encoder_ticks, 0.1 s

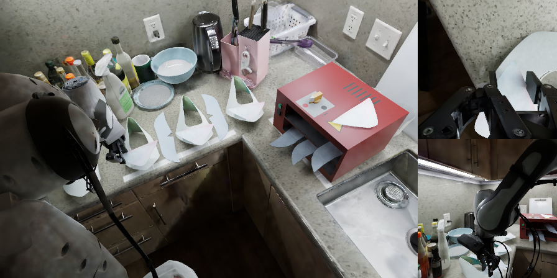R joints 46 19 -19 -124 9 142 106, 506 251 89, 1 0 -100, 100 9 1, 39. Camera -11 -174 862, 60 13 -79, 8 -99 -10
2569,2260,1829,635,2152,3667,3256,39

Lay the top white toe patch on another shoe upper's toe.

2560,2285,1830,665,2170,3659,3258,0
